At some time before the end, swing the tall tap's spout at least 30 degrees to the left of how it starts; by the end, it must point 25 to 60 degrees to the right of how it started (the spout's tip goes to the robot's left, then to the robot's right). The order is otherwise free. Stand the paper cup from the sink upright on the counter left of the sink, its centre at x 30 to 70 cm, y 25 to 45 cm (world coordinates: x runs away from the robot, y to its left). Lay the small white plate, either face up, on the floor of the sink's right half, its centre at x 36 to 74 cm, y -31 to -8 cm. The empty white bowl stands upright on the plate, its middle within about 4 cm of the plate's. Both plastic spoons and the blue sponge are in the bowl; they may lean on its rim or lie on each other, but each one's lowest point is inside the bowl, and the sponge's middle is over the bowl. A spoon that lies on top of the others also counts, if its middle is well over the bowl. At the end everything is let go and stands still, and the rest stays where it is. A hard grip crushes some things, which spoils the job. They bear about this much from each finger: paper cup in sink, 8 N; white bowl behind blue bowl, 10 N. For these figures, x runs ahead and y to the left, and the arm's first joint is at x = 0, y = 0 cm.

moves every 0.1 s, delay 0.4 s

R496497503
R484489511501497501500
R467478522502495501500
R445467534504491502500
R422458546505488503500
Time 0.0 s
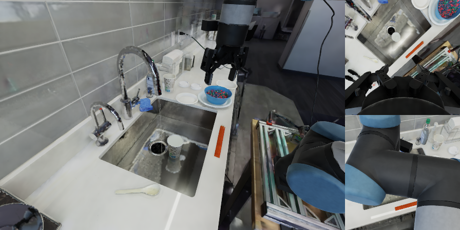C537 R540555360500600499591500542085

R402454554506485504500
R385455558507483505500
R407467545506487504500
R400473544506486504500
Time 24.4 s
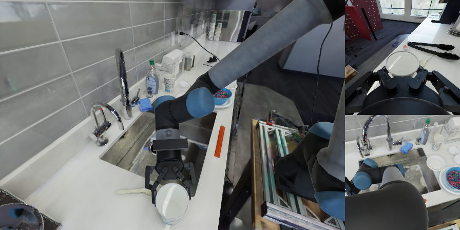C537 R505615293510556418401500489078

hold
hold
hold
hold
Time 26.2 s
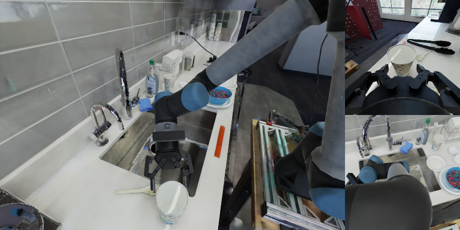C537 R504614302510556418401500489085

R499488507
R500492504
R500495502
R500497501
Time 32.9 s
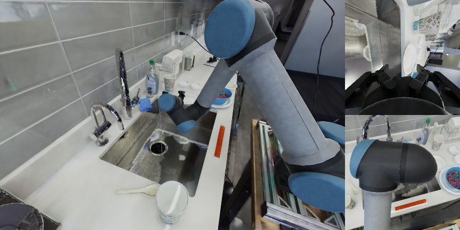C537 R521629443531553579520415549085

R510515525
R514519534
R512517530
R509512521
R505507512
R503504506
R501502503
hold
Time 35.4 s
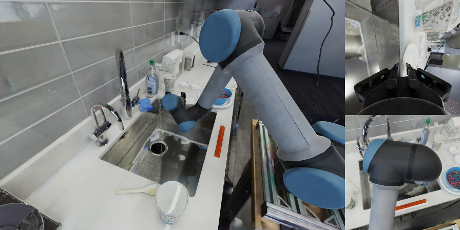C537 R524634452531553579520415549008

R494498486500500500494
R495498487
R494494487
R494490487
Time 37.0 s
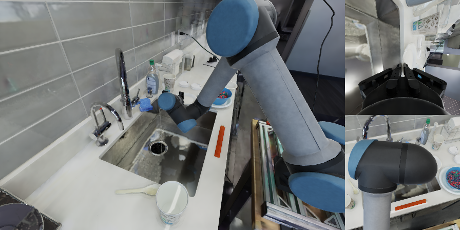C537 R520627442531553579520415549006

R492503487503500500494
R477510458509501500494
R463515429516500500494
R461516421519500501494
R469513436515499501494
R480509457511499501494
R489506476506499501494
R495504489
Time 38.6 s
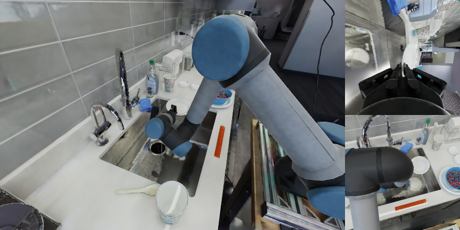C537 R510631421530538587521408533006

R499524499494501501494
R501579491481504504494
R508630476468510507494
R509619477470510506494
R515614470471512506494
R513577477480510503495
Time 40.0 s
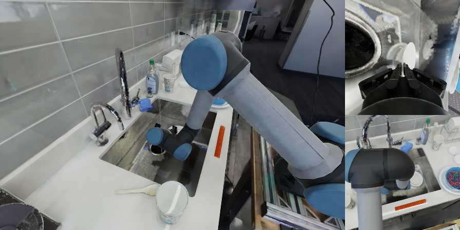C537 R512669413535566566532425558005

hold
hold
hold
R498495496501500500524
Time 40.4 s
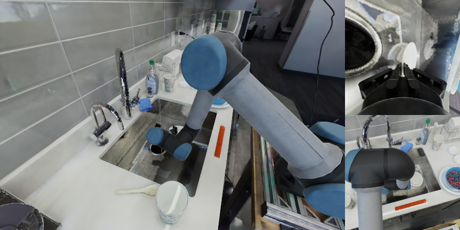C537 R513670413536567565532426559006

R496490493501500500524
R495485491501500500524
R493480489501500501524
R492478488500500501515
R491476488
R491477488
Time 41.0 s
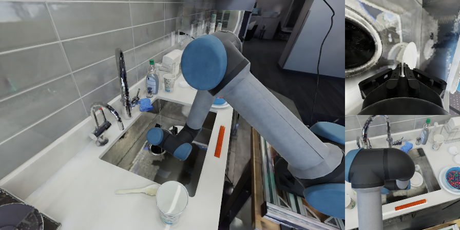C537 R513670412536567565532426559010

R492482491
R494486493
R495491496
R496493498
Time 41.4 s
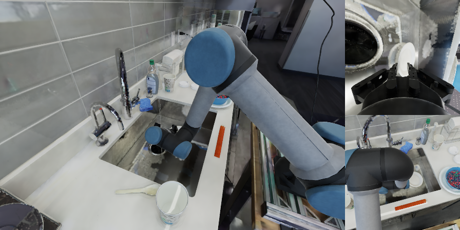C537 R512665409536567565532426559030

R497495499
R497495499
R497496499
R498497499
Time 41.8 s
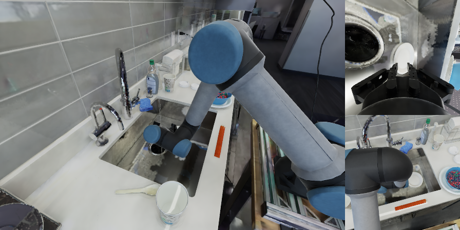C537 R511663407536567564532426559030

hold
hold
hold
hold
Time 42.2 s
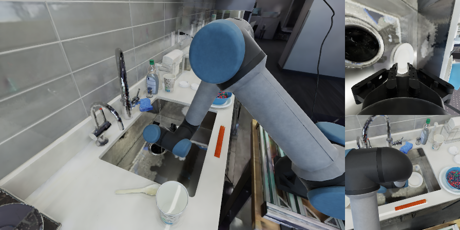C537 R510662407536567565532426559030

hold
R502499503
R505492510499500499500
R511482520497500499500
R519469533495499499500
R529457545492499499500
R539444556490498500500
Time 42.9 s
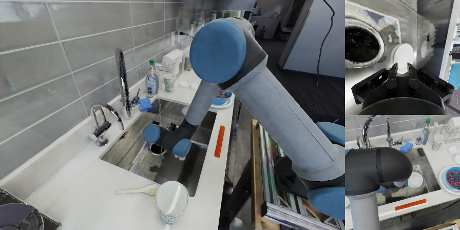C537 R510661407536567565532426559030

R551433564489497500500
R562423569489496501500
R574416570489495501500
R560434554492495501500
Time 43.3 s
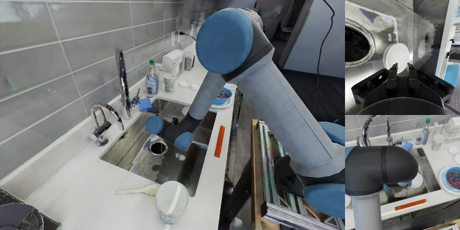C537 R515653415536570562531429563030

R568430551493494501500
R576427548494493501500
R589419547495491500500
R573435536497493500500
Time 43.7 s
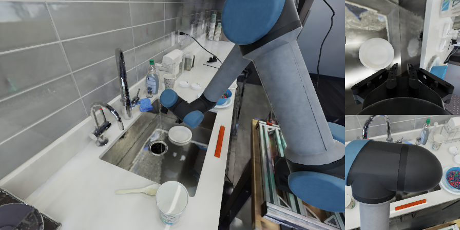C537 R530635432534576556529435570030

R580432532498492500500
R584431526500491499500
R591426522501490498500
R595425516502489497500
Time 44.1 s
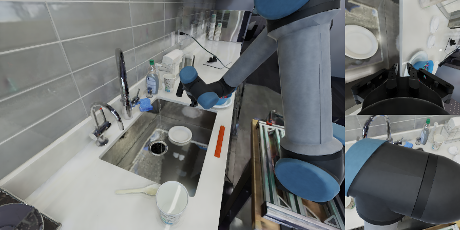C537 R548618443530579554525439575030

R593427509503489495500
R587433503504489494500
R578441498504490494500
R566451495504492494500
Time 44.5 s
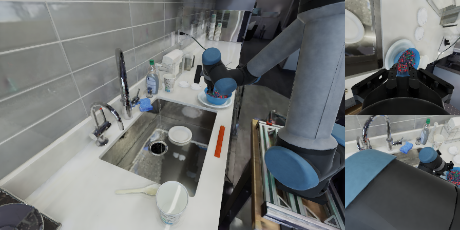C537 R568601449527578556519439577030

R553461494504493495500
R538473495503495496500
R524483496502497497500
R514490498
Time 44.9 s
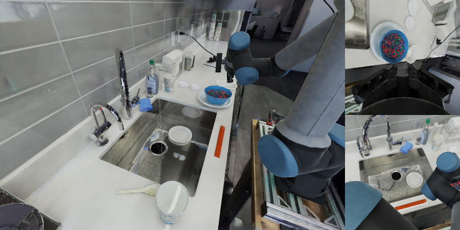C537 R588585450525576561509436576030

R507495499
R504498500
R502499500
hold
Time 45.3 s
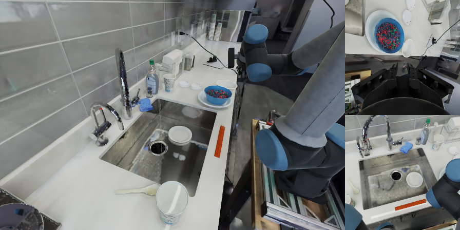C537 R597579449525573563504434575030

hold
hold
hold
R501505505499498500500
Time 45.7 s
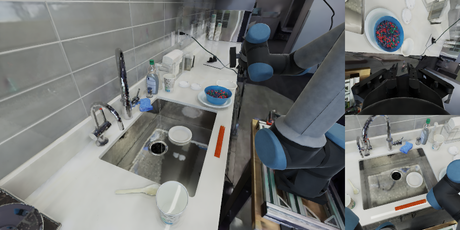C537 R598578449525573563503434575030

R502517517496493501500
R505535535492486503500
R510554554488478505500
R517570569487471507500
R525580576488467510500
R532584576492465512500
R537581570496466513500
R537570558500470512500
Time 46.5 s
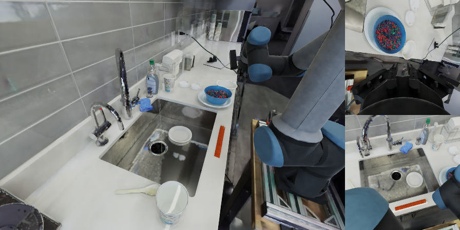C537 R599587458515578560495440580030

R532554543502477510500
R522535528502485507500
R514521516502491504500
R507511509501496502500
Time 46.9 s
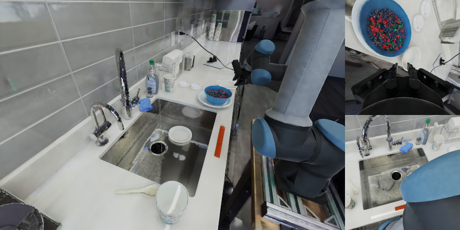C537 R606607475491583555477444580030

R503506505
R501503503
R501502502
hold
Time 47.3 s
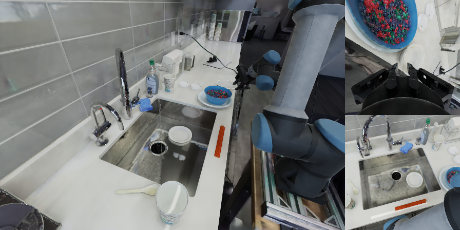C537 R612615482479581555471441576030

hold
hold
hold
hold
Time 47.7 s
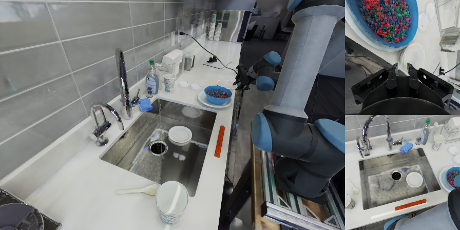C537 R612616482479581555471441575030

hold
R497509506
R492528518
R489538523
R490534520
R492525514
R495514508
R496507504
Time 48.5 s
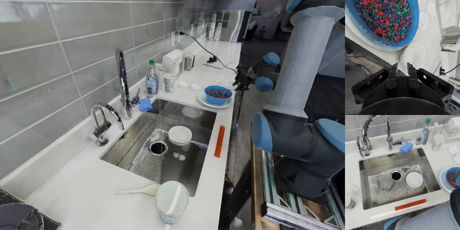C537 R611619485479581555471441575030

R498503502
hold
R500498499
R500497498
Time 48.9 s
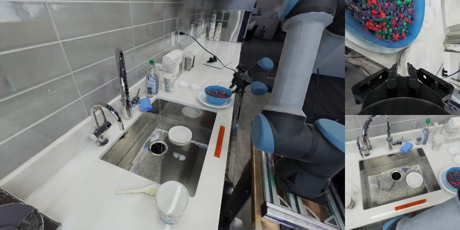C537 R610625488479581555471441575030

R501497498
R501497498
R501498498
hold
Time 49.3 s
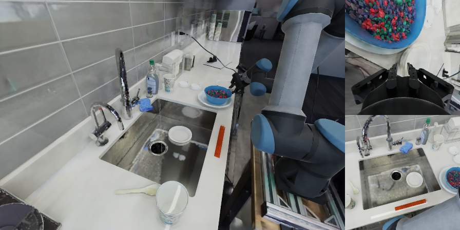C537 R609626489479581555471441575030

hold
hold
hold
hold
hold
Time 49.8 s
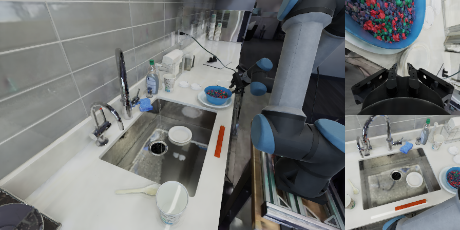C537 R609626488479581555471441575030

R500500501500500500483
R500500501500500500483
R500500501500500500483
hold
R500494501500500500495
R500489501
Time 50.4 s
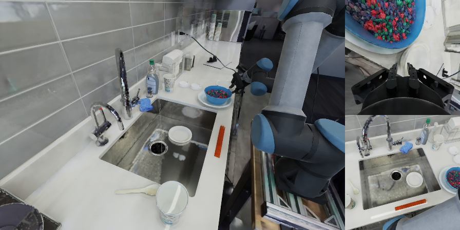C537 R609625488479581555471441575030

R500483501
R500479501
R500476502
R501475502
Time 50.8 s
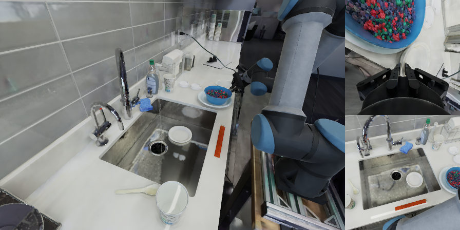C537 R609625488479581555471441575013

R501474502
R501473502
R501475502
R501475501
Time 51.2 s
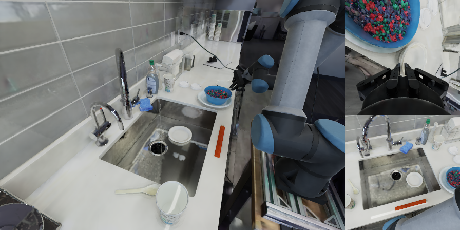C537 R609620488479581555471441576013

R500475500
R500474499
R499474499
R499473499
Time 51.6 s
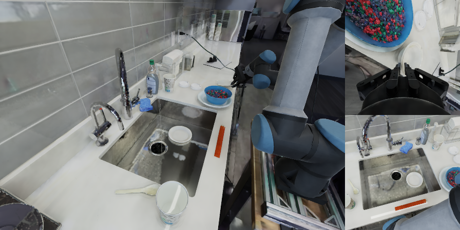C537 R610615489479581555471441576013

R499473499
R499475499
R499481499
R499487500
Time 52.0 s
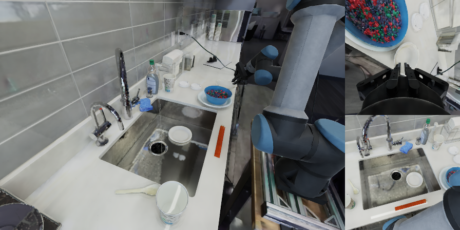C537 R610609489479581555471441576013

R499492500
R499495500
R499497500
R499498500
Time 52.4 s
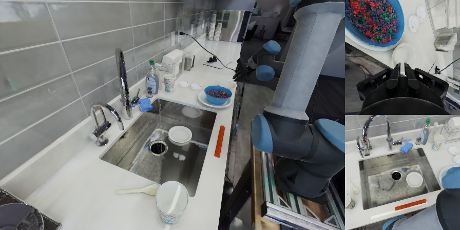C537 R609604488479581555471441576013

hold
hold
hold
hold
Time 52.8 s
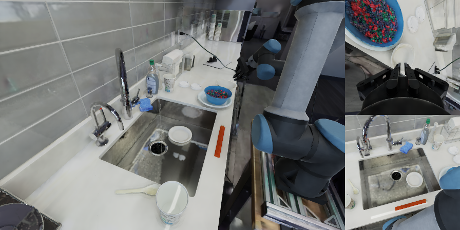C537 R609603488479581555471441576013

hold
R501506499500500500517
R502511497500500500517
R502517495500500500517
R503522493500500500517
R503525492499500500505
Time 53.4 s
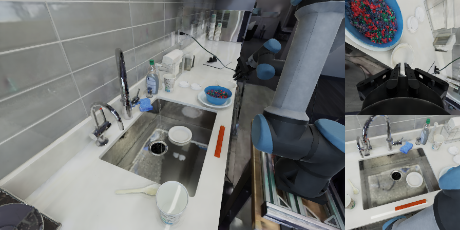C537 R609603488479581555471441575013

R504527492
R503524493
R503524494
R502525495
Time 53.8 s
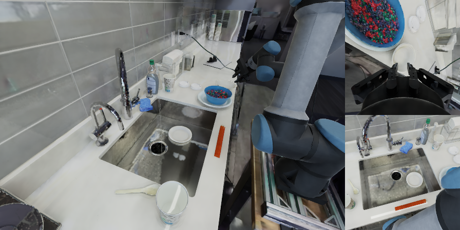C537 R609606487479581555471441575030

R502525496
R502525497
R502525497
R501521498
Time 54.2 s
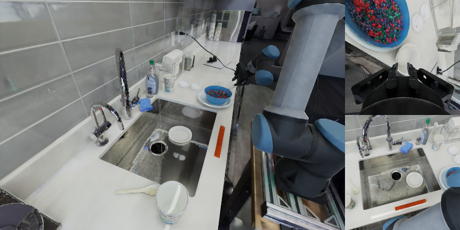C537 R610611486479581555471441575030

R500519500
R500517502
R499516503
R498515505
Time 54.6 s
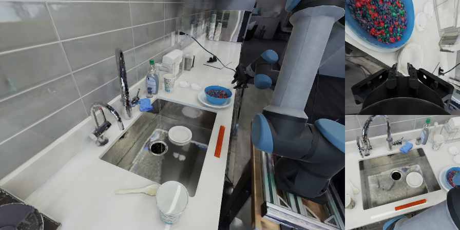C537 R610616486479581555471441575030

R498513505
R498512505
R498510504
R499510504
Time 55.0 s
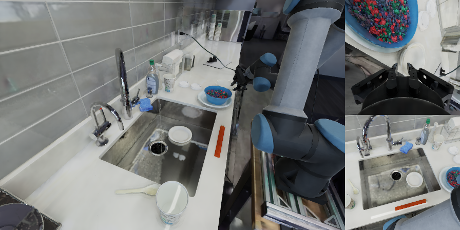C537 R610619486479581555471441576030

R499509504
R499509504
R499508504
R499508503
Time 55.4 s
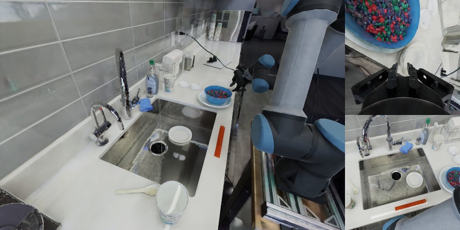C537 R609621488479581555471441576030

R499507503
R499507502
R499507502
R499507502
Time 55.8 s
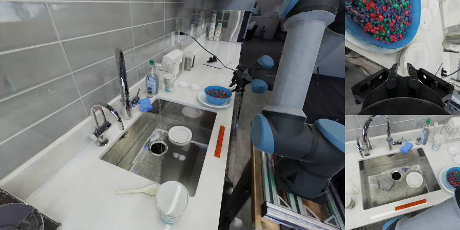C537 R609623489479581555471441576030

R499506502
R499506502
R499506502
R499506502
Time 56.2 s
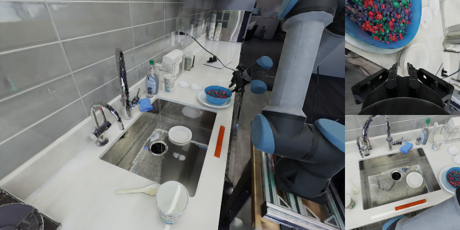C537 R609624489479581555471441576030

R499506502
R499507502
R499507502
R499506501
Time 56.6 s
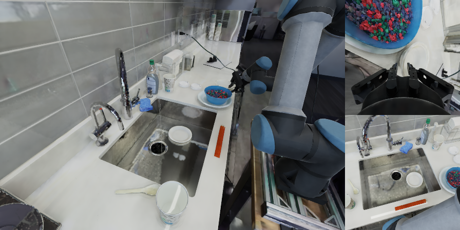C537 R609624490479581555471441576030

R500505501
R500504500
R500503500
R500503500
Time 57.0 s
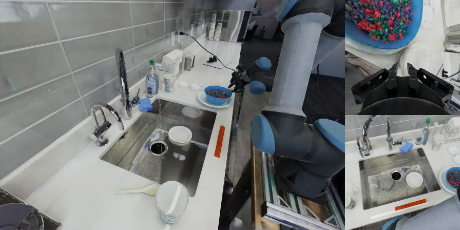C537 R608625490479581555471441576030

R500503500
R500502500
hold
hold
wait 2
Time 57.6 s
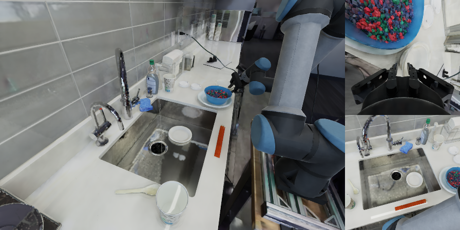C537 R608626490479581554471442576030

hold
R500499500501500500483
R500499500501500500483
R500499500500500500483
hold
R500499500506500503495
